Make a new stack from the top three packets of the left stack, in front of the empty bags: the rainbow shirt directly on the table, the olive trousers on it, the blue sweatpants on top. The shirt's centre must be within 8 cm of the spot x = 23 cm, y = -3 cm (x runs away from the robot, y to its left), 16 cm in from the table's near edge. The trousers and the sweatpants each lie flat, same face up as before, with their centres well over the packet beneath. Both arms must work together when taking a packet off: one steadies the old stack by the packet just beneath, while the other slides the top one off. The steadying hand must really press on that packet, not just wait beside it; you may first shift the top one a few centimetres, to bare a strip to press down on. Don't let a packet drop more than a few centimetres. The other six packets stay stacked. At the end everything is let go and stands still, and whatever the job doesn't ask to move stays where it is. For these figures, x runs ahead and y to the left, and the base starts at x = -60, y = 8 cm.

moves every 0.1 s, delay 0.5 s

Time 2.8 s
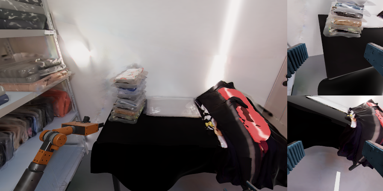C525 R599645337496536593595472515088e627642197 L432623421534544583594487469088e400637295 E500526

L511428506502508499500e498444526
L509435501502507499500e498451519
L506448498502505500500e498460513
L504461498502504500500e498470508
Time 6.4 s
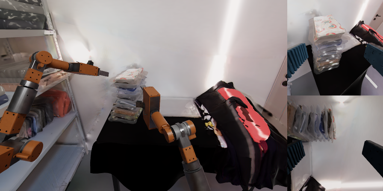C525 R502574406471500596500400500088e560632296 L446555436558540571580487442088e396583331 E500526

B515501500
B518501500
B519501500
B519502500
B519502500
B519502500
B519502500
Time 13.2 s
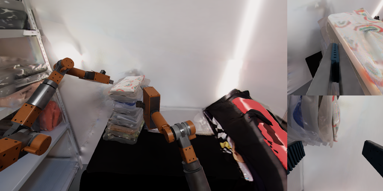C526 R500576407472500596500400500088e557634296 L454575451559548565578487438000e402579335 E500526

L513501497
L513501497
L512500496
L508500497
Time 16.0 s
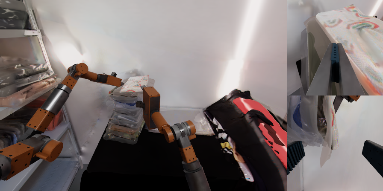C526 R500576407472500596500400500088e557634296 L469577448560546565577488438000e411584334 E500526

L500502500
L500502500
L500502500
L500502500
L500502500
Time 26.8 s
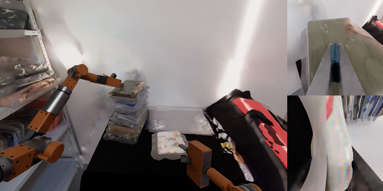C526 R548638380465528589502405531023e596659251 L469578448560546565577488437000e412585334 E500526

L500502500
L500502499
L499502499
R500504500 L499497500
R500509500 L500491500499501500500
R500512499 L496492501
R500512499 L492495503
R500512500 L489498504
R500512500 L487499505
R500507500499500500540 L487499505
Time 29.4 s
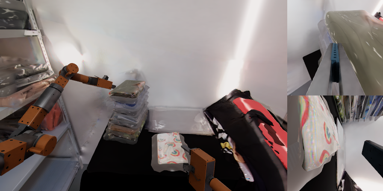C526 R550644372465528589502405530087e600659240 L456585452561548563576487437000e406581335 E500526

R502493493 L511500497
R502490495 L512500497
R502490495 L512500497
R502489496 L511501496
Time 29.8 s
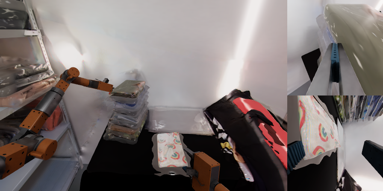C526 R552643368465527590503405530087e602659236 L456588452560548564577487437000e406585334 E500526

R502489496 L511501496
R501493498 L507500498
R500494498 L507500498
R501493497 L507500498
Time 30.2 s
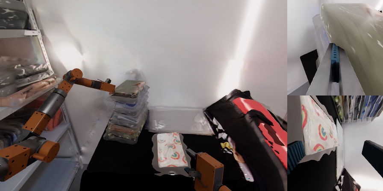C526 R553640365465528589503405531087e602659235 L460588451560548564577488437000e408586334 E500526

R501493498 L508501498
R501496499 L507501498
L507500498
L506500498
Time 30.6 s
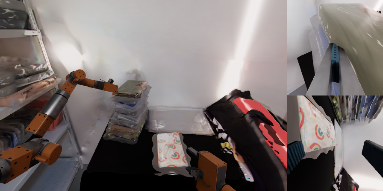C526 R554637363465528589503405531087e602659235 L464588450560548564577488438000e410588333 E500526

L505501498
L502502499
L500504500
L500505500
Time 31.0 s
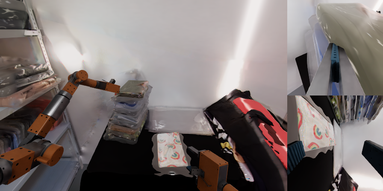C526 R554635363465528589503405531087e602659236 L466588450560548564577488437000e411588333 E500526

L500504500
L499504500
L499504500
L499504500
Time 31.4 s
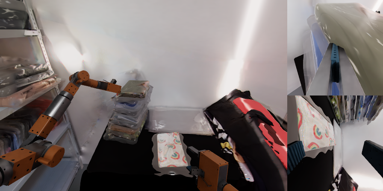C526 R554635363465528589503405531087e602659236 L468588449560547564577488437000e412589333 E500526

L499504500
L499505500
L499505500
L499506500
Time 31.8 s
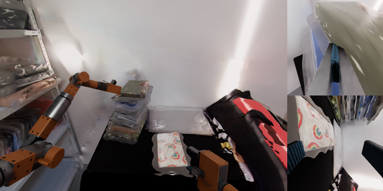C526 R554635363465528589503405531087e602659236 L468589449560547564577487437000e412590333 E500526

L499506500
L500505500
L500504500
L500503500
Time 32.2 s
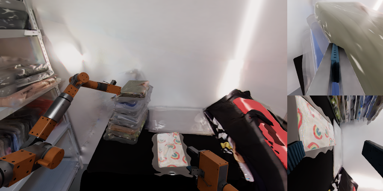C526 R554635363465528589503405531087e602659236 L468589449561546565577487437000e412591332 E500526

L500503499
L500503499
L500503500
L500502500
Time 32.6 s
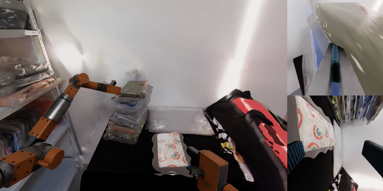C526 R554635363465528589503405531087e602659236 L468590449561546565577487437000e412591332 E500526

L500502499
L500503499
L500503500
L500502500
L499502500
L500503500
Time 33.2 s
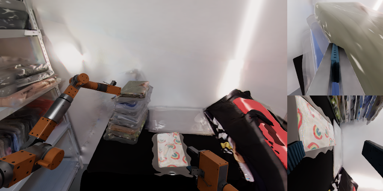C526 R554635363465528589503405531087e602659236 L468590449561546565577487437000e412591332 E500526

R498499506e496501505 L500503499
R494496523502503501500e485502520 L500502499
R485489544503506502500e471501538 L500502500
R472479559504506503500e459497555 L500502500
R459466568507506502500e451490565 L500503499
R446455569508504501500e445481569 L500503499
R433442564510502499500e443472569 L500503500
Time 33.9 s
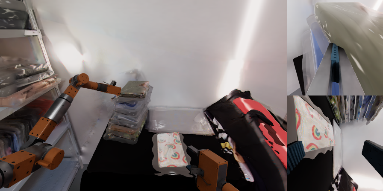C526 R554634365466527590503405530087e599659239 L468590449561546565576487437000e412591332 E500526

R426432554511501498500e444465563 L500502500
R423428540511499496500e449461554 L500502500
R430432526511498495500e457462542 L500503499
R444445514509498496500e468469529 L499503499
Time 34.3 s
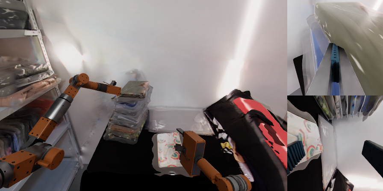C526 R539623394475519595508403521087e580654264 L468590449561546565576488437000e412591332 E500526

R465466506506499498500e481480516 L500503500
R486486502e493492506 L500502500
R497497500
L500502499
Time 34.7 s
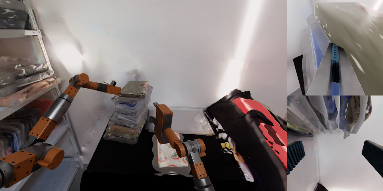C526 R509595413476504597502400505087e561642286 L468590449561546565576487437000e412591332 E500526

L500503499
L500503500
L500502500
L500502500
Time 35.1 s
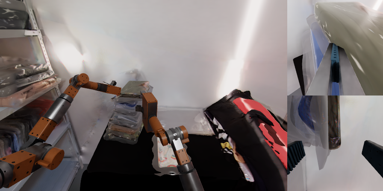C526 R500586414475499597500400500087e554635292 L468590449561546565576487437000e412591332 E500526

L500503500
L500502499
L500502499
L500503500
L500502500
L500502500
L500503499
R499501506 L500502499
R498501511 L500502500
R497500513 L500503500
R497499513 L500502500
R497499512 L500502500
R497500512 L499503499
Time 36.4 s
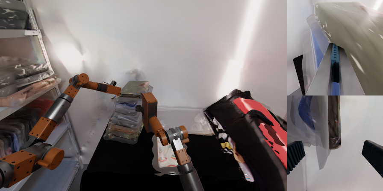C526 R500586414475500597500400500087e554635292 L468590449561546565576488437000e412591332 E500526

R496500513 L499502499
R496500513 L500502500
R497499513 L500503500
R497500513 L500503500
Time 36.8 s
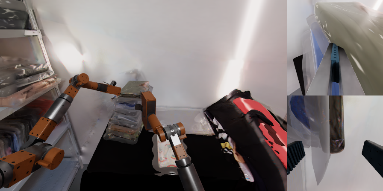C526 R499587420475500597500400500087e554633295 L468590449561546564576487437000e412591332 E500526

R497499512 L500502500
R497500512 L500502499
R498500507500500500460 L500503499
R500500502500500500460 L500503500
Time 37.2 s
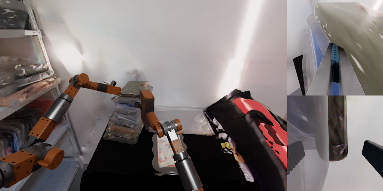C526 R497587426476500597500400500087e553629299 L468590449561546564576487437000e412591332 E500526

R505499497500501500460 L500503500
R510500493500502500460 L500503499
R511499492500502500471 L500503499
R511500492500502500482 L500503500
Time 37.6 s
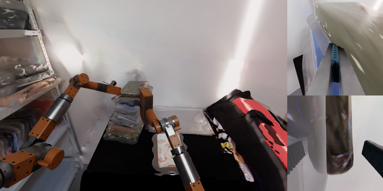C526 R496587430476500597500400500082e553627301 L468590449561546565576488437000e412591332 E500526

R511500492500502500482 L500503500
R511500492500502500482 L499503500
R512500492500502500490 L500503499
R512500492500502500490 L500503499
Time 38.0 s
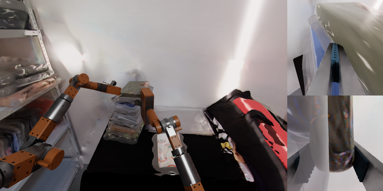C526 R498586428477500597500400500042e553627300 L468590449561546565576488437000e412591332 E500526

R511500493500502500490 L500503500
R511500492500502500490 L500503500
R511500492500503500490 L500503499
R511500492 L500503499
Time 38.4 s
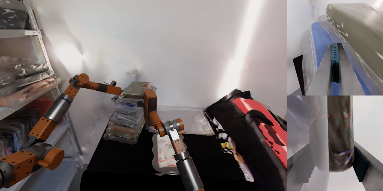C526 R503587425480500598500400500042e553630297 L468590449561546565576488437000e412591332 E500526

R511500492500502500490e506506496 L500503500
R512500492 L499503500
R512500492500502500490 L499503500
R512500493500503500490 L500503499
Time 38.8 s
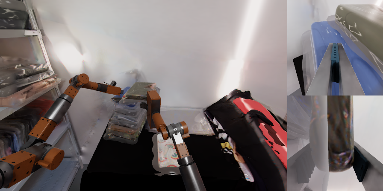C526 R508587422483501599500400501042e554633295 L468590449561546565576488437000e412591332 E500526

R506500496 L500503499
R505500496 L500503500
R507500494500501500490 L500503500
R507499495 L500503499
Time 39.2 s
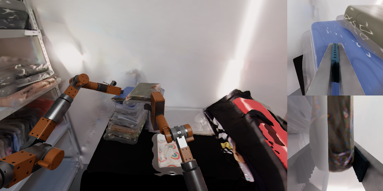C526 R514587418487501599500400501042e555636292 L468590449561546565576488437000e412591332 E500526

R506500495500501500490 L500503499
R507500495 L500503500
R507499495500502500490 L500503500
R505499497 L500503499
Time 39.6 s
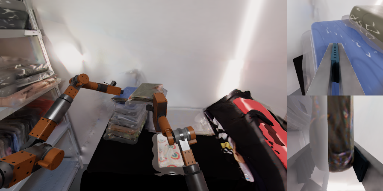C526 R516587416489501599500400501042e556637291 L468590449561546565576488437000e412591332 E500526

R503499497 L500503499
R504498497 L499503500
R505497498 L500503500
R504497498501501500490 L500503500
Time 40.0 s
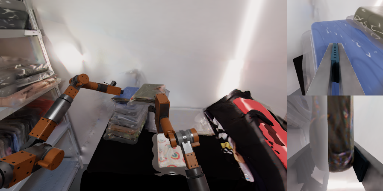C526 R520587414491501600499400501042e556638289 L468590449561546565576488437000e412591332 E500526

R503497498 L500503499
R502498498 L500503499
R503497498 L500503500
R503497498500501500490 L500503500
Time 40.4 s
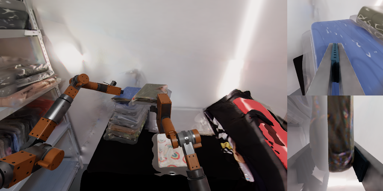C526 R521587413492501600499400501042e556639288 L468590449561546565576488437000e412592332 E500526

R503497498 L500503499
R502498499 L500503499
R501498499 L500503500
R502498498 L499503500
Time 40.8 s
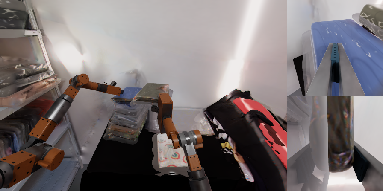C526 R522586412493500600499400500042e556639288 L468590449561546565576488437000e412592332 E500526

R503497498 L499503499
R503497498500501500490 L500503499
R503498498 L500503500
R501498499 L500503500
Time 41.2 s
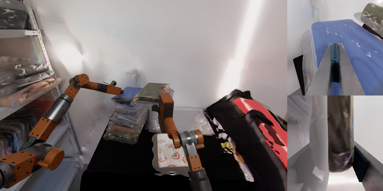C526 R523585411494501600499400501042e556639288 L468590449561546565576488437000e412592332 E500526

L500503499
L500503499
L500503500
L500503500
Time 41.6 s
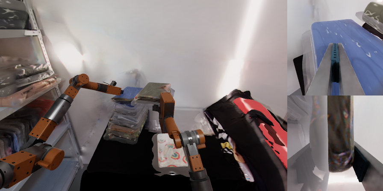C526 R524584410494501600499400501042e556639288 L468590449561546565576488437000e412592332 E500526

L500503499
L500503499
L500503500
L499503500
L499503499
L500503499
L500503500
L500503500
L500503499
R503505499499500501490e502502498 L500503499
R509518498497499501490e509508494 L500503500
R517534495494497502490e518515488 L500503500
R525547490492496502490e528521481 L500502499
R530555484491495503490e535525475 L500503499
R532558477490493503490e540525469 L500503500
R532557470490492502490e543524465 L500503500
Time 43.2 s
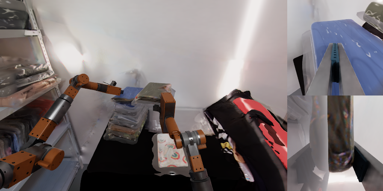C526 R525585410493502600500400502042e557640287 L468590449561546565576488437000e412592332 E500526

R530551465491492501490e544521462 L500503500
R526544462492492501490e543517461 L499503499
R522536462494492501490e539513463 L499503499
R517527466495493501490e534509467 L500503500
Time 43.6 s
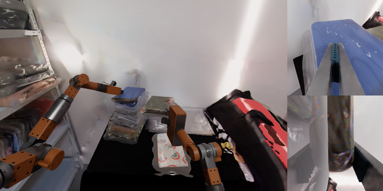C526 R534604404485513598504401514042e569648279 L468590449561546565576488437000e412592332 E500526

R512519473496494500490e525505475 L500503500
R507511483498496500490e515503484 L500503499
R503504493e506501493 L500502499
L500503500
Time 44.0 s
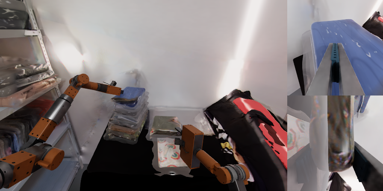C526 R545625389472525593504404527042e586656264 L468590449561546565576488437000e412592332 E500526

L500503500
L500503499
L500503499
L500503500
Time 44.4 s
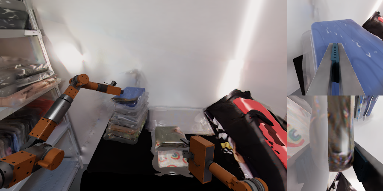C526 R550631380465529589502405531042e595658255 L468590449561546565576488437000e412591332 E500526

L500503500
L500503500
L500503499
L499503499
L499503500
L500503500
L500503499
L500502499
R500505500 L500497500
R500510500 L500491500
R500512500 L496493501500499500500
R500512500 L492496502
R500512500 L488498503
R500512500 L487499504
R500508499500500500540 L487500505
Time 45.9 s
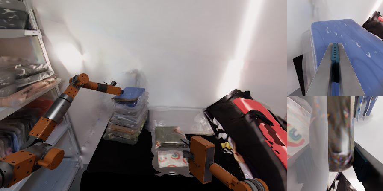C526 R550633380465528589503405531042e596658254 L468590449561547564576487437000e411591332 E500526

R500503499499500500540 L486500505
R500501500500500500538 L487501504
R500500500500500500526 L489502503
R500501500500500500513 L493506502
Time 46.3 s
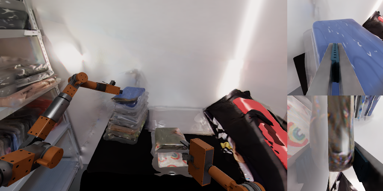C526 R550635380465527590502404529042e597659252 L466590449561547564576486437000e411590333 E500526

L495509501
R502501494 L498512501
R504500489 L499514500
R504501487 L501513499
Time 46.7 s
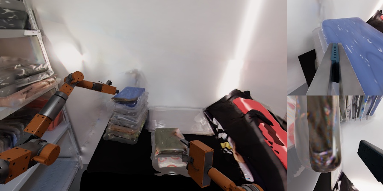C526 R550638380465528589502405531080e597659250 L460591451560548564577487437000e408588333 E500526

R505501487 L503512499
R505501487 L506507499
R505500487 L508505498
R505500487 L509502497
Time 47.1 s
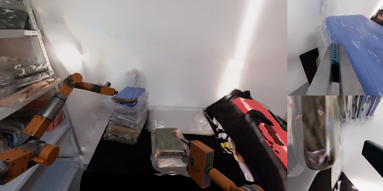C526 R550638378465528590502405530087e598659249 L458594452560548564577487437000e407589333 E500526

R505501487 L511501497
R504499488 L511500497
R504498489 L512500496
R503494492 L512501496
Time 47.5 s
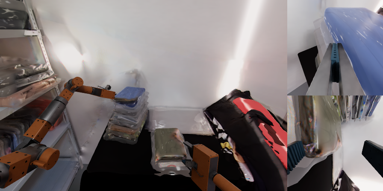C526 R552637372465527590503405530087e600659243 L459598452560548564577487438000e408592332 E500526

R503492494 L512501497
R502490496 L511500497
R501490497 L509500497
R501491498 L507500498
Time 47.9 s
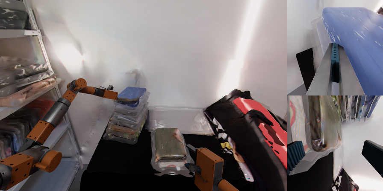C526 R554637368465527590503405530087e602659239 L462598451559548565578488438000e409594331 E500526

R501492499 L507500498
R501492499 L507500498
R500492498 L506501498
R500494499 L505501499
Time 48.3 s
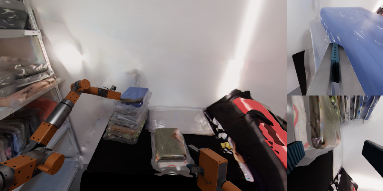C526 R555634365465528589502405531087e602659238 L467598450559548565578488438000e412595331 E500526

R500494499 L503502499
R501494499 L501504500
R501495499 L499505500
R500496499 L499504500
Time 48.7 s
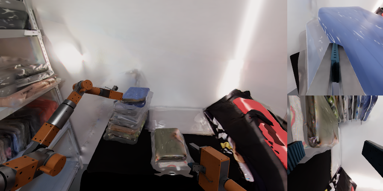C526 R555631364465528589502405531087e602659240 L469598449559548565577488438000e413596331 E500526

R500496500 L499503500
R501496500 L499503500
R501497500 L500503500
R500497499 L500503500
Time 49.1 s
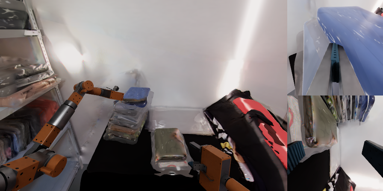C526 R555629364465528589502405531087e602659241 L470598449560547565577488438000e414597330 E500526

R500497499 L499503500
R500496500 L499504500
R500496499 L499504500
R501495499 L499505500
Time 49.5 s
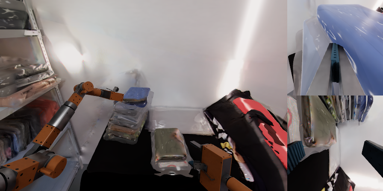C526 R555627363465528589502405531087e602659242 L470600449560547565577488438000e414597330 E500526

R501496499 L499505500
R500496500 L499505500
R500498500 L500504500
L500504500
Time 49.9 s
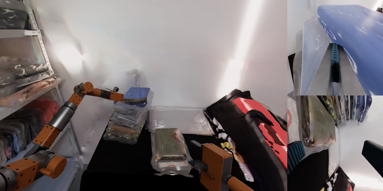C526 R555626363465528589502405531087e601659243 L470600449560546565577488438000e414598330 E500526

L500503499
L500503499
L500503500
L500503500
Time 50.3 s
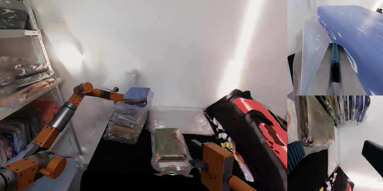C526 R556624363465528589502405531087e601659244 L470600449561546565577487437000e413598330 E500526

L499503499
L499503499
L500503500
L500503500
L500503499
L500503499
L500503500
R499499506e495500505 L500503500
R495497523501503502500e485500516 L500503499
R488493544504505503500e474499529 L500503499
R476489558506505504500e463496540 L499503500
R463484566506505503500e454490548 L500503500
R448477568507503501500e449484553 L500503499
R434468564510501499500e447478552 L500503499
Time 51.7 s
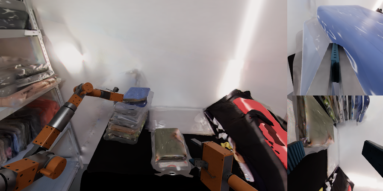C526 R556624365466527590504405530087e599659247 L470600449561545565577487437000e413598330 E500526

R425463554511499497500e449473547 L500503500
R420461541510497496500e453471540 L500503500
R425461528510496495500e460471532 L500503499
R439467516509496495500e470477523 L499503499
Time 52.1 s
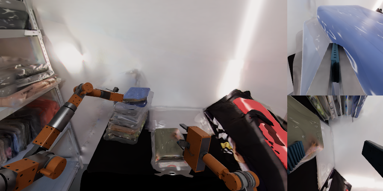C526 R545619390473518594509403521087e583656263 L470600449561545565577487437000e413598330 E500526

R462480507505497497500e482485513 L499503500
R485492502e492494505 L500503500
R497498501 L500503499
L500503499
